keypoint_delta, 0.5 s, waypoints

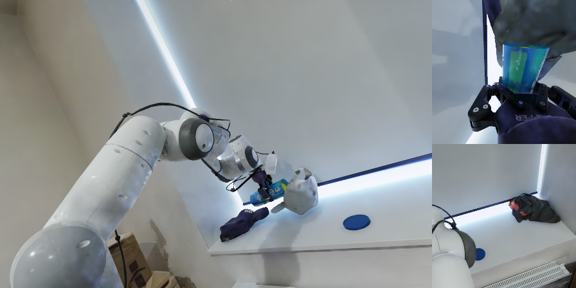R 150 309 1049, 15 94 31, -53 34 -77, 76. Camera 410, 2 -3 100, 89 45 0

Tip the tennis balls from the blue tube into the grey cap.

R545507466437500503471473571
